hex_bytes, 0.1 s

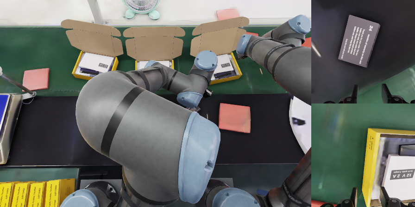R 449 823 563, -27 94 19, -93 -20 -31, 37. L 203 841 362, 9 99 4, -85 6 53, 37. Camera 903, 1 94 35, 100 -1 0

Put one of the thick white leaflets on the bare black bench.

8008008008008008009446BC80F81A809767694944
